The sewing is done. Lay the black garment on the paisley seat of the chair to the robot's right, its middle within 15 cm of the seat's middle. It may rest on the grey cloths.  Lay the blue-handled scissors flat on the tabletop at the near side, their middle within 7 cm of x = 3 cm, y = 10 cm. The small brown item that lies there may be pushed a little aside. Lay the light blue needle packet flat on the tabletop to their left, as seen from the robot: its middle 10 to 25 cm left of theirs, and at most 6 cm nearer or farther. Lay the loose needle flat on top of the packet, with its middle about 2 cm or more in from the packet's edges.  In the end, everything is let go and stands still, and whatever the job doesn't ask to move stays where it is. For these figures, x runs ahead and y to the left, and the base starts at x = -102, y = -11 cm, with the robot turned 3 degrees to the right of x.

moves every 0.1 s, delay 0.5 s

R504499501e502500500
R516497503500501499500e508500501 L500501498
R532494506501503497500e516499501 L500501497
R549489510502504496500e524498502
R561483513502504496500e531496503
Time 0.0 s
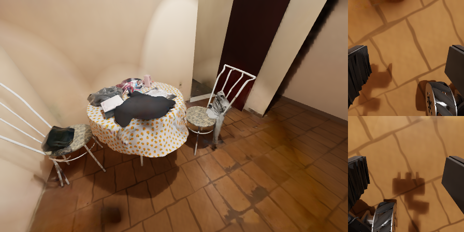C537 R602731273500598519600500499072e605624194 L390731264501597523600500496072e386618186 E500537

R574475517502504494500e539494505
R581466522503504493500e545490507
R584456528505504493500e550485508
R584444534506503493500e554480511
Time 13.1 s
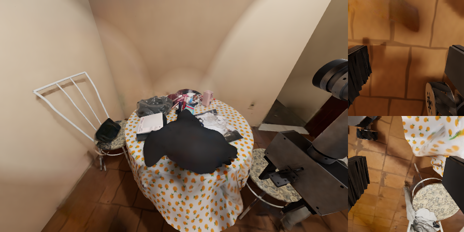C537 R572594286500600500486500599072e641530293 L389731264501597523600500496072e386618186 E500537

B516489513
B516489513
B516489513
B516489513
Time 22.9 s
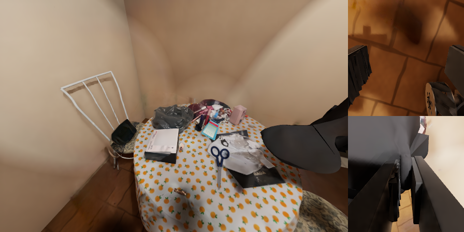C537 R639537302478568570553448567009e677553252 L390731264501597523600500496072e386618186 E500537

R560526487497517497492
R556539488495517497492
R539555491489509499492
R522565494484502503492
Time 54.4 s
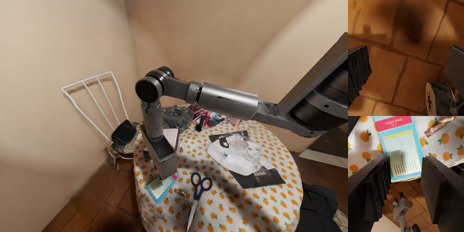C537 R490601305501600500550500414030e558530291 L389731264501597523600500496072e386618186 E500537

done
